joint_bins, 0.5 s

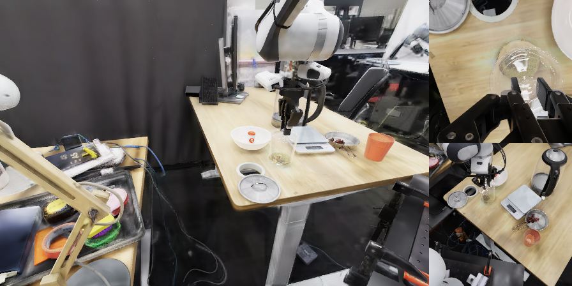R joints 66 45 -70 -129 59 129 85, 517 -40 123, 0 1 -100, 78 -63 0, 27. Camera 216 540 411, 65 -59 -48, -67 -74 -1

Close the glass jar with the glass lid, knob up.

127 127 128 128 128 128 128 132
